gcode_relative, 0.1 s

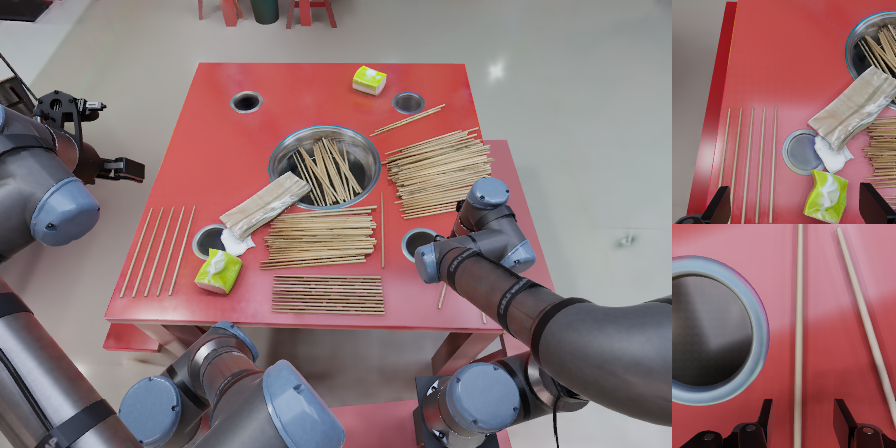R 356 -361 44, 0 0 -100, -41 -91 0, 45. L 378 361 419, 47 -1 -88, -2 -100 0, 88. Camera -116 -46 989, 54 -1 -84, -4 -100 -2

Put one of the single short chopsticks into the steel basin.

T1 G91 G1 X0.3 Y0.1 Z-0.8 A0.0 B0.0 C0.0 S27.0
